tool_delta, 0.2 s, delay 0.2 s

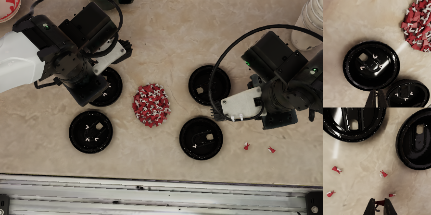R 201 793 201, -13 99 8, -22 -10 97, 13. L -129 799 242, 13 99 1, 61 -7 -79, 5. Camera 860, 1 97 24, 100 -1 0

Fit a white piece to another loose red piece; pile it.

R585569496462546492497 L537505476480551475496
